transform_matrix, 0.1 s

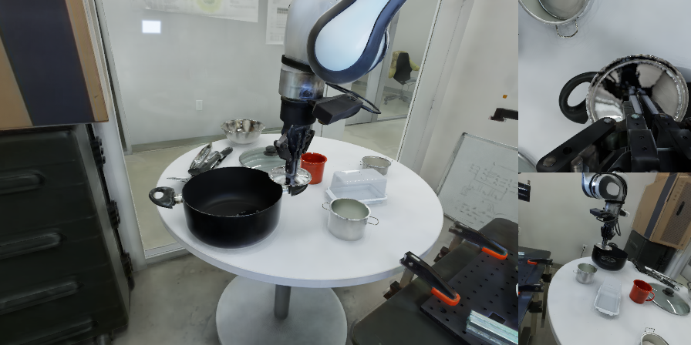R 466 171 171, 3 1 -100, -27 96 1, 2. Camera 39 552 446, 74 -50 -45, -56 -83 2
matrix: -0.963 -0.267 0.029 0.466 -0.266 0.964 0.014 0.171 -0.032 0.005 -0.999 0.171; gripper: 0.002

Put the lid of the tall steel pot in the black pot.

matrix: -0.922 -0.387 0.006 0.491 -0.387 0.922 -0.005 0.199 -0.004 -0.008 -1.000 0.165; gripper: 0.000
